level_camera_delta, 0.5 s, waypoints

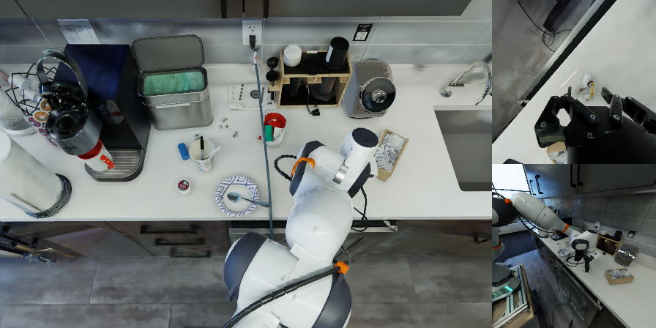R 299 1024 413, 0 100 -3, -67 2 74, 75. Camera 1061, 0 89 45, 100 0 0

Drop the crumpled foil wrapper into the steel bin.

R502517503502500499499
